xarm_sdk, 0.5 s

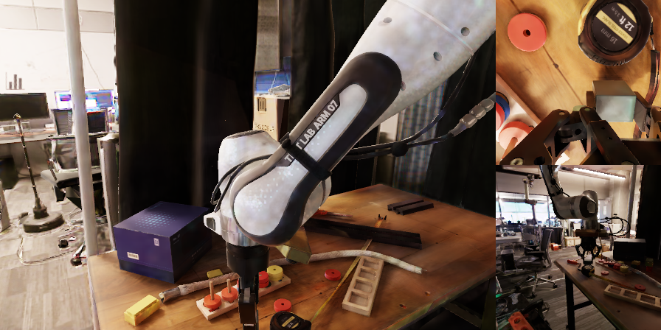R 489 139 38, -3 0 -100, -68 73 2, 35. Camera 121 479 461, 71 -66 -25, -69 -73 -3
arm.set_servo_cartesian([489.2, 138.6, 38.2, 178.8, -1.2, -136.8])
arm.set_gripper_position(360)

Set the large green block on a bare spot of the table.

arm.set_servo_cartesian([492.9, 139.1, 30.2, 179.7, -0.1, -136.8])
arm.set_gripper_position(0)
